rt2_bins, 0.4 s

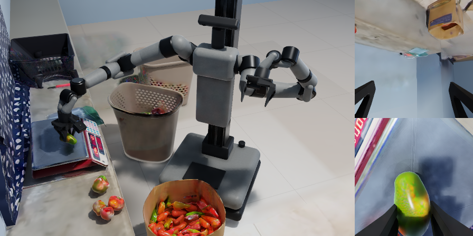R 556 -494 606, 8 -2 -100, 97 -22 8, 35. L 321 244 835, 77 -1 -64, 3 100 1, 89. Base. Camera 1561 450 1594, -76 -32 -56, -39 92 0

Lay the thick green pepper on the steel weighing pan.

0 129 129 123 128 127 128 166 128 128 128 128 128 128 3 128 128 128
